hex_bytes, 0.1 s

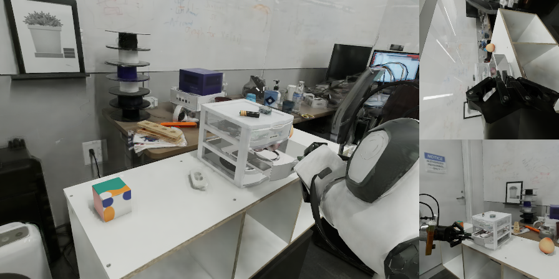R 242 262 510, 5 21 98, 1 98 -21, 13. Camera 365, 3 40 92, 100 -9 0

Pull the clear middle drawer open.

800800800800800800FFD
